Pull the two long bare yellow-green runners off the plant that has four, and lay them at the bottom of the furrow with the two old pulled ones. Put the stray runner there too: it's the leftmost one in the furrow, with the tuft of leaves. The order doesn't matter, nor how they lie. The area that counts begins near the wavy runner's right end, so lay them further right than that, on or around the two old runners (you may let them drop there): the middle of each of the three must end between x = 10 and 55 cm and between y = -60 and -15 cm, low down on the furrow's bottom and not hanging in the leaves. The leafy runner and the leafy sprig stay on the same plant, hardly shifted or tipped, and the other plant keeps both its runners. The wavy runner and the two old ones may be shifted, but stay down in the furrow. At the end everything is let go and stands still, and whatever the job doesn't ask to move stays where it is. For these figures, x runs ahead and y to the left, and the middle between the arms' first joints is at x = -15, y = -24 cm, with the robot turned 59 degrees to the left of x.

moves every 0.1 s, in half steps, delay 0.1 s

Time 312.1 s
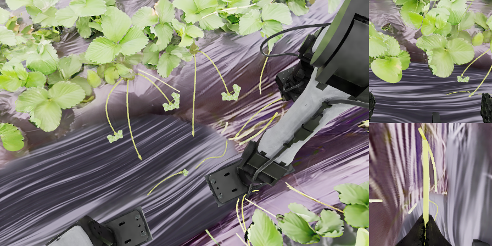C571 R574675331505600500541498409002 L412582292481589541590499543094

R490588493501496507498
R488606489498496508498
R486586488498496508498
R489582492501496507498
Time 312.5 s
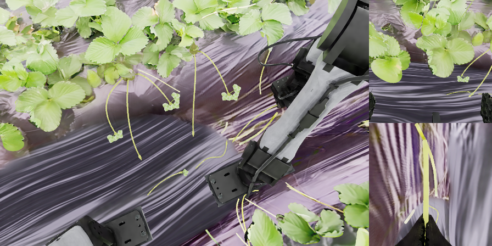C571 R574689330502600498541497409002 L412582292481589541590499543094

R491586495502496505498
R490602493500496509498
R490580493501494507498
R492578498503494506498
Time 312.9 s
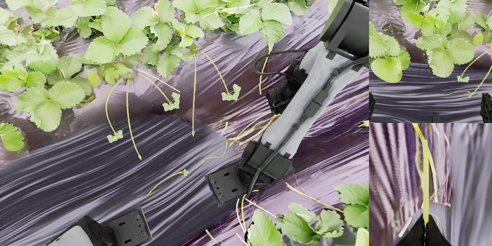C571 R573701329500600497541497409002 L412582292481589541590499543094

R493578501503494506498
R488588496501494507498
R484566487498496508498
R483556484499496506498
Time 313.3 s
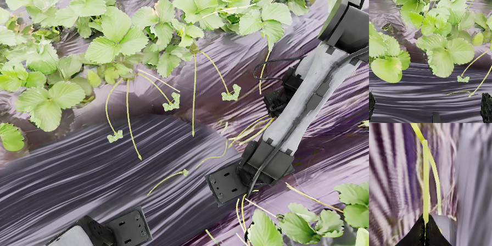C571 R574711330499600498541498409002 L412582292481589541590499543094

R484552487501496507498
R483556484498496508498
R479552480497496510498
R479544480496494507498
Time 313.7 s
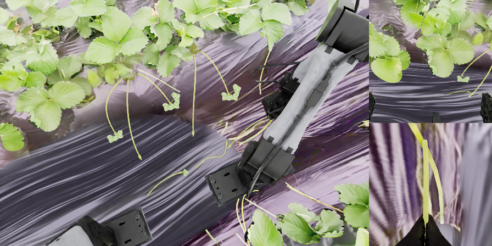C571 R575716332499600499540499409002 L412582292481589541590499543094

R479538480498494508498
R478538477496494507498
R477538476495494509498
R477538474495496509498
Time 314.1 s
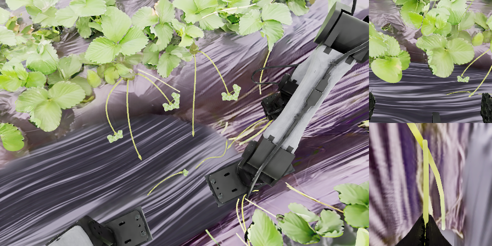C571 R575719332499600499541500409002 L412582292481589541590499543094

R476538473495496509498
R476532473495496509498
R474526472495494509498
R476522473496494507498
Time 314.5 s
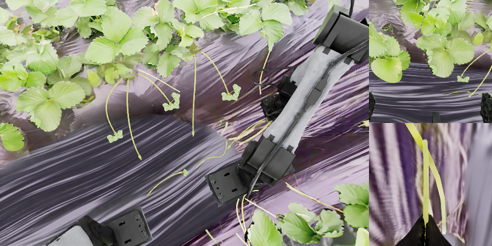C571 R575721332499600499541500409002 L412582292481589541590499543094

R476520473496494507498
R474520472495496509498
R475520471495496509498
R477518472495496509498
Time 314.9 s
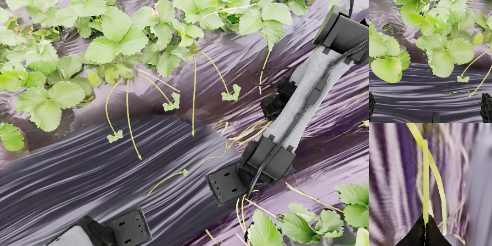C571 R575722332498600499541500409002 L412582292481589541590499543094

R483512477497496505498
R489504487
R494502494
hold
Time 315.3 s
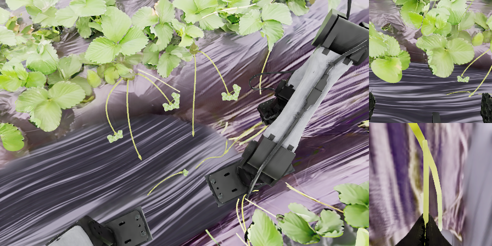C571 R573724329495600497543500410002 L412582292481589541590499543094

hold
hold
hold
R497500496497500501534
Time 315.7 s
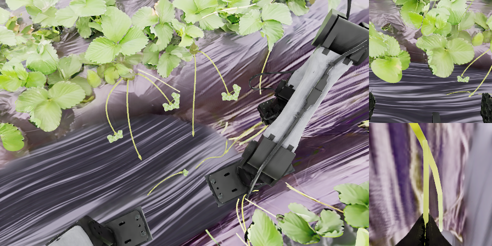C571 R573724329495600498543500410002 L412582292481589541590499543094

R498500499497500501534
R499500497497500501522
hold
hold
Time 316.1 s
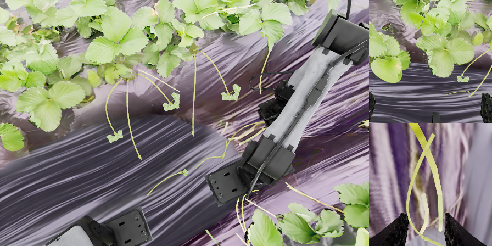C571 R573724329495600498543500410035 L412582292481589541590499543094

hold
R498478499498500499500
R500458500499500497500
R502428501502498496500
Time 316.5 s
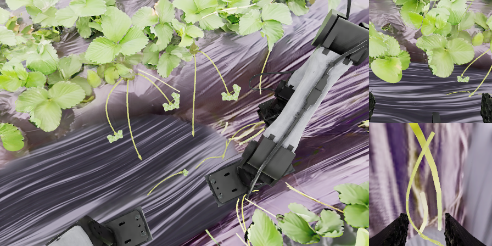C571 R572724328495600497543499410035 L412582292481589541590499543094

R509398509505496491500
R514370521508494489500
R513358523509490487500
R509350516507488488500
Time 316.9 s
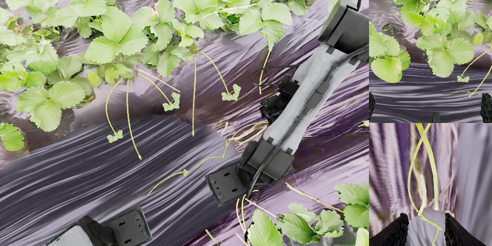C571 R572707328496600499544501410035 L412582292481589541590499543094

R505348507504488488500
R501350498500486487500
R496350491498484487500
R490352488498484487500
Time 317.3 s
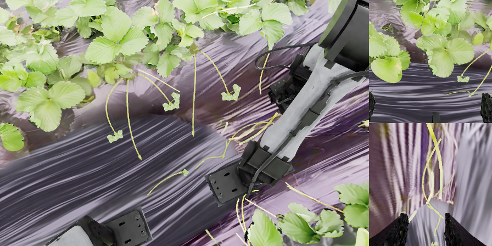C571 R572686332501600505549504413035 L412582292481589541590499543094

R488352484497482489500
R485354485497480489500
R485350490498480487500
R473348499501476485500
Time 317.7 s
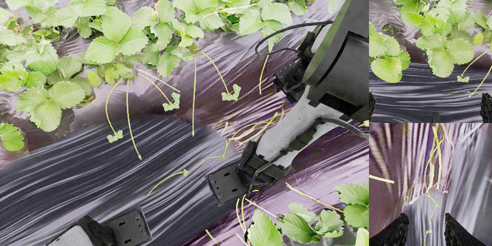C571 R570664332504600507556503417035 L412582292481589541590499543094

R460350499501474485500
R435368495502470488500
R417382490502468488500
R412412487501472489500
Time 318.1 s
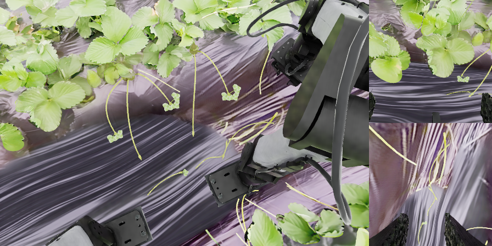C571 R559642334508599511571503430035 L412582292481589541590499543094

R417432490503480490500
R429446493505488491500
R458458498507496490500
R457460504511498492500
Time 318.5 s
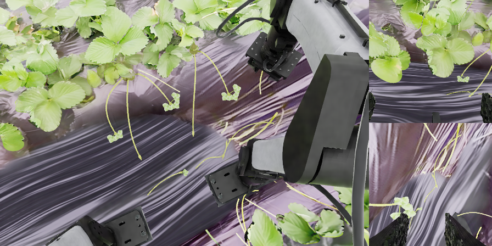C571 R545636332507599510581500442035 L412582292481589541590499543094

R448462508514496491500
R431462511515492492500
R449462514515494492500
R452464513517498493500
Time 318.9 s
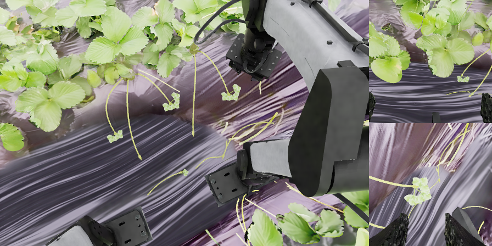C571 R532635330507599509587498451035 L412582292481589541590499543094

R446466512519496494500
R427468509518492496500
R447468510517496498500
R450470512518498496500
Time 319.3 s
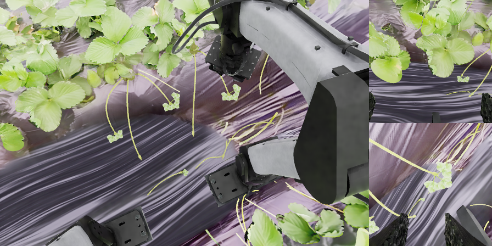C571 R521634329507599512591498459035 L412582292481589541590499543094

R443474508518496496500
R426476503516490495500
R444478506515496497500
R446480507517498498500
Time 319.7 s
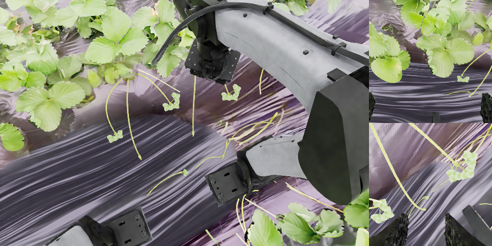C571 R510633327507599515594498467035 L412582292481589541590499543094

R442480503520496497500
R423480500520490497500
R439478508519494499500
R441478509520496501500
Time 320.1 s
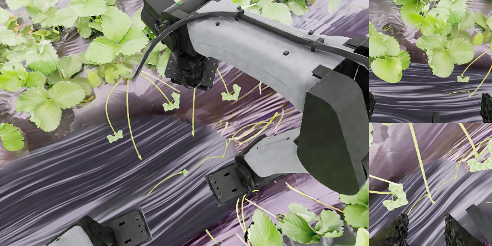C571 R500634322508598518597496476035 L412582292481589541590499543094

R436480504523494503500
R420480498524490502500
R434480505522494505500
R431480511524494506500
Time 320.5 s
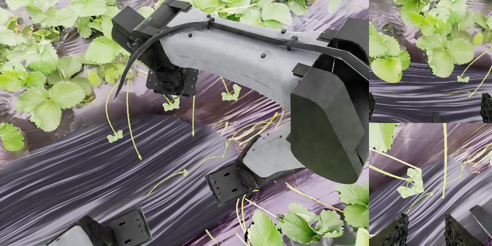C571 R490634318509597521599494485035 L412582292481589541590499543094

R426482506526494507500
R410482499528488508500
R426482503524492511500
R426482506524494511500
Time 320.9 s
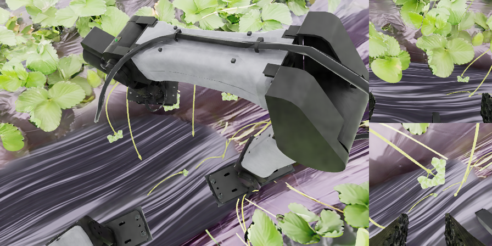C571 R481635314508596526600494494035 L412582292481589541590499543094

R420486505526492511500
R402490500526488511500
R419488502523490512500
R421496512522492514500
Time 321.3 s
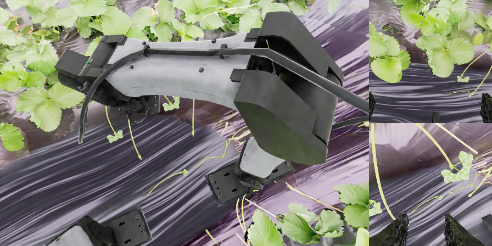C571 R471638310506595531600493502035 L412582292481589541590499543094

R421506517524492515500
R408518514524488515500
R422534526522492514500
R441538543518496517500
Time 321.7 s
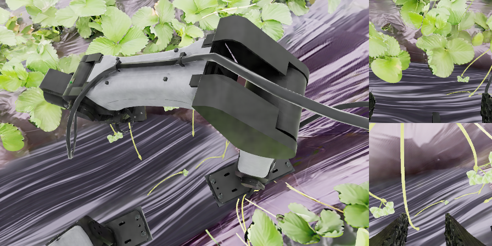C571 R463644308504594535599492508035 L412582292481589541590499543094

R457538554518500517500
R472522548516500513500
R479522543515502510500
R481520540513500509500
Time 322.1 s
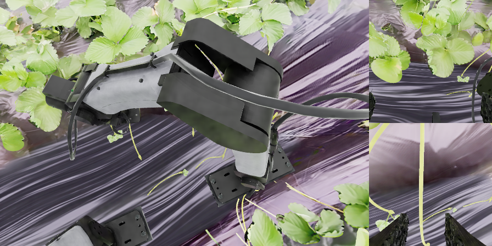C571 R459651312501593536600495509035 L412582292481589541590499543094

R485522540513500509500
R489520537512502507500
R487512534511502508500
R486508531511500508500
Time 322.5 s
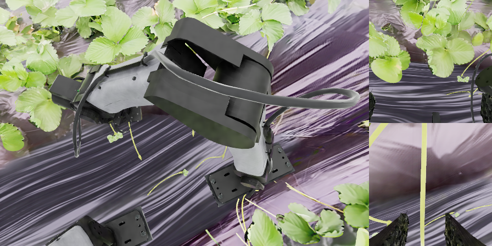C571 R459656315500593537600496509035 L412582292481589541590499543094

R488506530512500507500
R491508529511502506500
R491510529511502506500
R492508528511502506500
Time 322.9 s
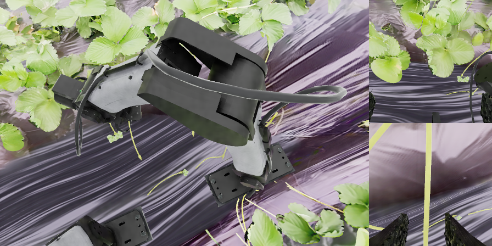C571 R458658316499593538600497509035 L412582292481589541590499543094

R493504526511502506500
R492498523511502506500
R493494521511502506500
R494494520509502505500
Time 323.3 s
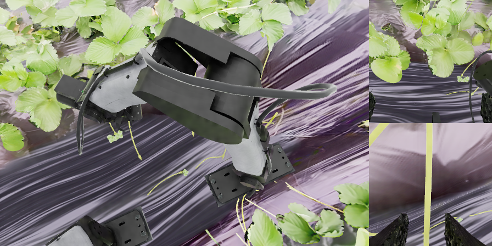C571 R458659317499593538600497509035 L412582292481589541590499543094

R494494520509502505500
R494494520509502505500
R497494519510502503500
R498494512508500502500
R498494508
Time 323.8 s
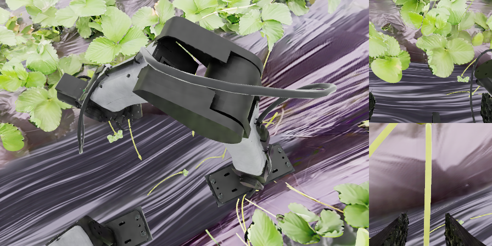C571 R458659318498591540600498508035 L412582292481589541590499543094

R498496504
R499496502
hold
hold
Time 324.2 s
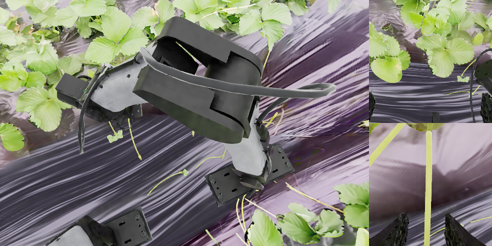C571 R458659319498591542600498508035 L412582292481589541590499543094

hold
R498498499499500502464
R500498500499500502464
R498498499499500502487
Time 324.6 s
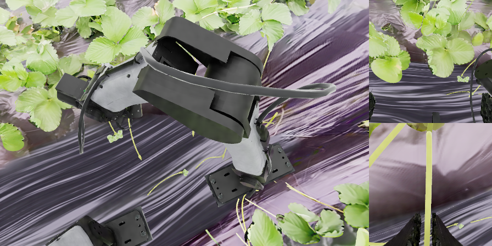C571 R458659319499591542600498508002 L412582292481589541590499543094

R496496498
R496496498
R496496498
R496496498
R496496498
R496496498
R496498498
R498496487
R499492477
R500492466
R501490460
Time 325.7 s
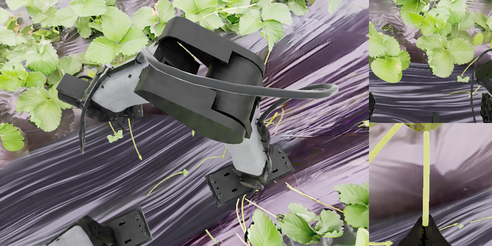C571 R458659319498591542600498509002 L412582292481589541590499543094

R501486444
R502482433
R520458445495510497499
R539436464489518494499
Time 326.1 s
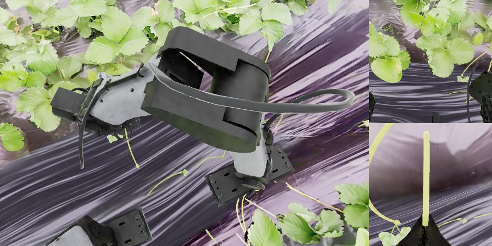C571 R456656310494591541599501512002 L412582292481589541590499543094

R551414482485524494499
R549398492482526495499
R545404497482524495499
R548420496481522492499
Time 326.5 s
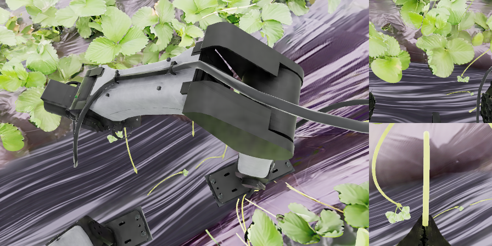C571 R460642309496593537600503503002 L412582292481589541590499543094

R541454490485514490499
R532478487487510491499
R523490487490508493499
R512492490494506494499
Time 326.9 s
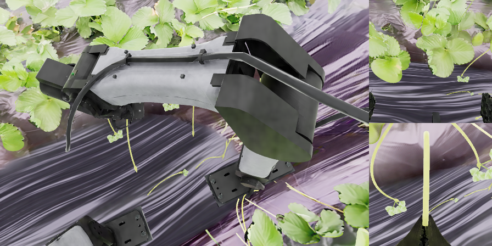C571 R464637309500595532600500499002 L412582292481589541590499543094

R508490493495506497499
R506490497496506498499
R504490497498506499499
R504494497
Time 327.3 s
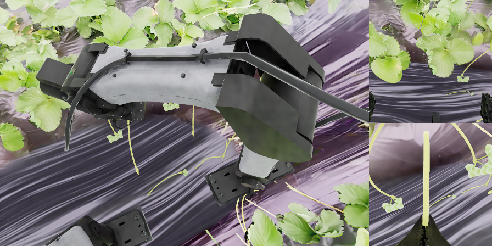C571 R465636308501595531600499498002 L412582292481589541590499543094

R503496499
hold
hold
hold
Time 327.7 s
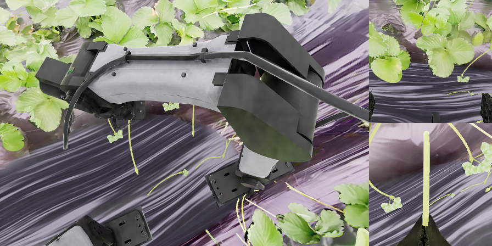C571 R466636308503595530600498496002 L412582292481589541590499543094

hold
R515496510499506502499
R535494519497512501499
R561492530496520500499
R581496532494524499499
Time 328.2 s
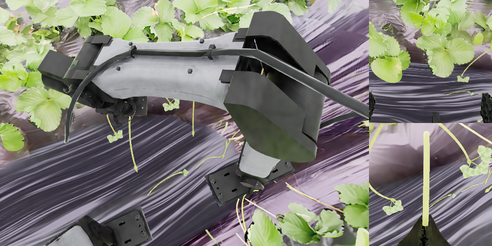C571 R467634311502595530600501492002 L412582292481589541590499543094

R575508520494520494499
R577512517492520494499
R579512517490520493499
R592510522489524494499
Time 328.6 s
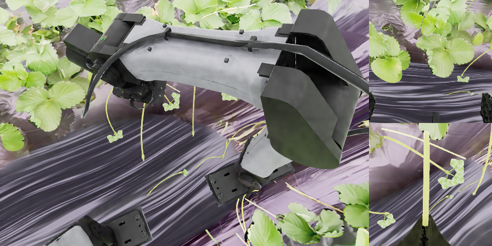C571 R479632318505596528597502477002 L412582292481589541590499543094

R572510514491516495499
R570512508491514495499
R574514510489514494499
R587514515489518494499
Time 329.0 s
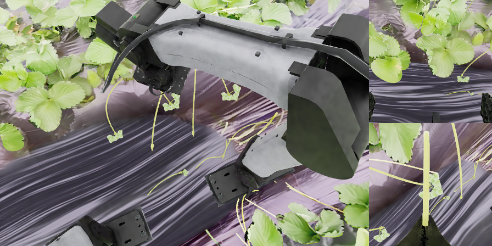C571 R489630322507596526593503464002 L412582292481589541590499543094

R574512510489512494499
R572512505489510494499
R575512504488510496499
R590514510488516496499
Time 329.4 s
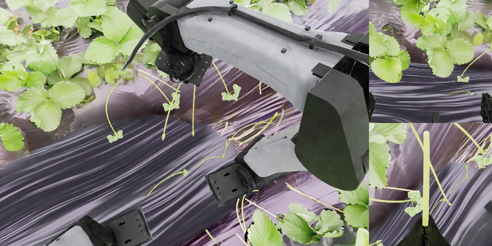C571 R502629327510597523587503451002 L412582292481589541590499543094

R571514504490510497499
R568514500490508497499
R571516499488510498499
R584516504487514500499
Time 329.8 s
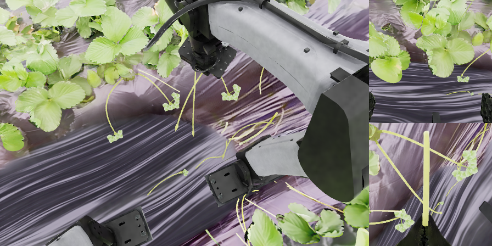C571 R514628331511597520580503441002 L412582292481589541590499543094

R566516499489510499499
R564516496489506499499
R569516494488508501499
R582516494488512501499
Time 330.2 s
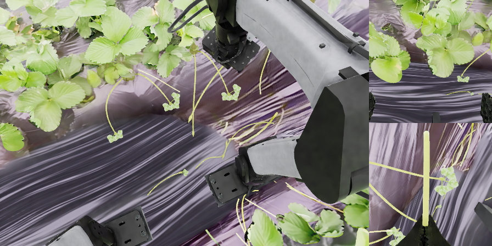C571 R525628333512598517574502432002 L412582292481589541590499543094

R566516492490506502499
R559518491490504502499
R564518491492504502499
R580520491491510504499
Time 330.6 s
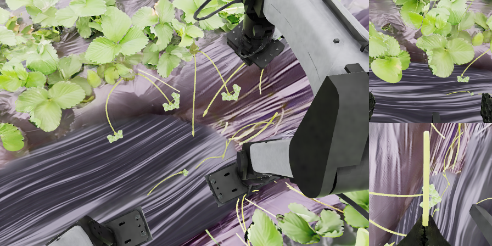C571 R538627334513598514566501425002 L412582292481589541590499543094

R559520491492506502499
R556530494491504504499
R559538495493504505499
R573546499492508507499
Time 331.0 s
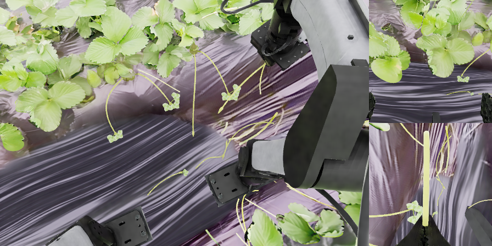C571 R550628333513599511558501418002 L412582292481589541590499543094

R556546501493504505499
R546560504494502506499
R544574503496502507499
R552588501495506509499
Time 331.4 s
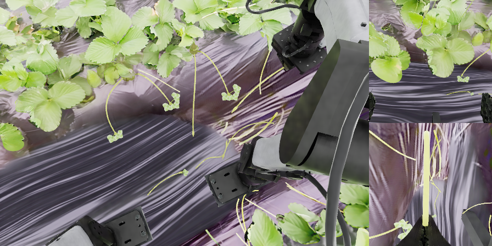C571 R561633332512599507549500413002 L412582292481589541590499543094

R541576504496502507499
R526580507499498506499
R517590507500496504499
R516608500498498508499
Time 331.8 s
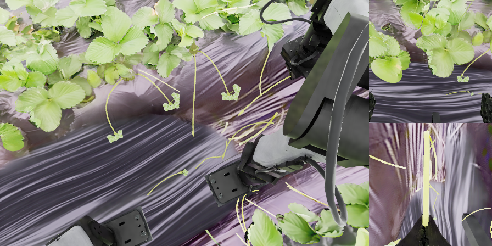C571 R567641331510599504545499411002 L412582292481589541590499543094

R513590500499498506499
R509588505502498505499
R505592507503496504499
R502610501501496507499
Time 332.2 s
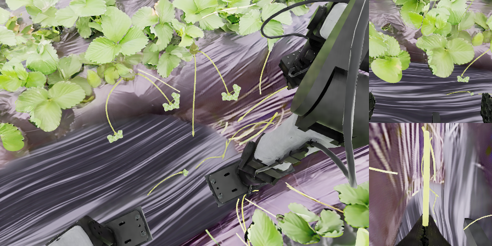C571 R570654330507600502543498410002 L412582292481589541590499543094

R501594498499496506499
R502590501503496504499
R503592504505496503499
R499608497502496505499
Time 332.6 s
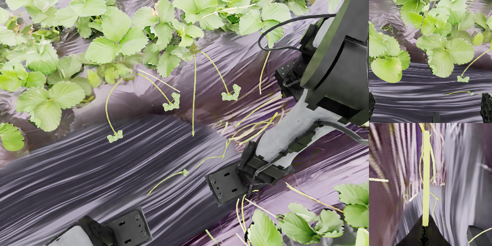C571 R570665330505600500542498409002 L412582292481589541590499543094

R497592496501496507499
R498588499502496505499
R499592502504496505499
R494606494502496505499
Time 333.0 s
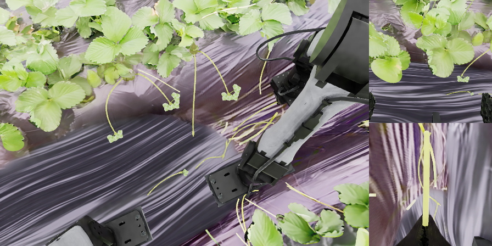C571 R571679330503600499541498409002 L412582292481589541590499543094

R492590489502496505499
R493588492502494505499
R494590494502494505499
R492604494501496507499
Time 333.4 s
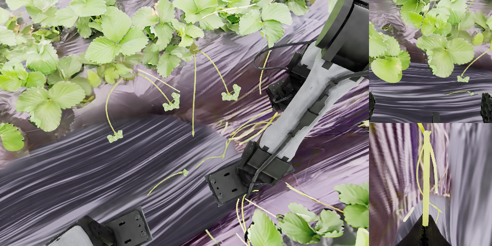C571 R571692328501600497541497409002 L412582292481589541590499543094

R495584497502496505499
R499582506505496503499
R499584506505494503499
R496592500504494505499
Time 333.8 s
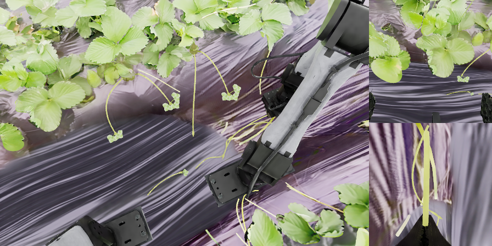C571 R571704329499600497541498409002 L412582292481589541590499543094

R490570493502496505499
R490560493503496504499
R493554496503496504499
R490558493502496505499
